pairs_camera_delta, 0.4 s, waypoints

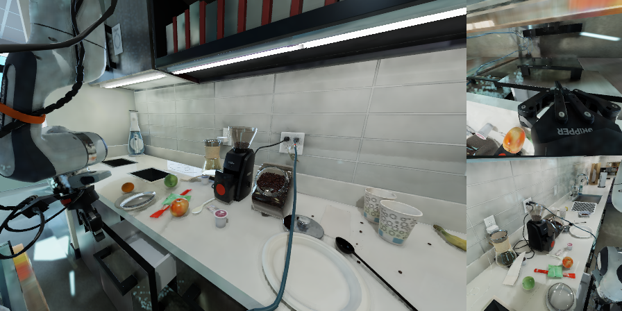R -427 259 471, 26 95 18, -81 11 58, 0. Camera 355, 4 -98 -21

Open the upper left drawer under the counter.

position x=+70 y=-6 z=+25 rotation rx=+2.6 ry=-1.6 rz=+3.5 grip=+1
